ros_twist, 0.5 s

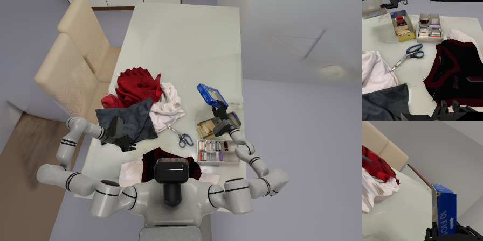R 542 -243 167, 93 34 -13, 33 -62 71, 36. L 290 214 162, 0 -57 -82, -100 0 0, 16. Camera -130 -32 1221, 47 -1 -88, -2 -100 0

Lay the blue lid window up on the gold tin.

right_twist: {linear: {x: -0.106, y: -0.029, z: -0.027}, angular: {x: -0.66, y: -0.17, z: 0.13}}
right_gripper: {position: 0.031}
left_twist: {linear: {x: 0.000, y: 0.000, z: 0.000}, angular: {x: 0.00, y: 0.00, z: 0.00}}
left_gripper: {position: 0.016}
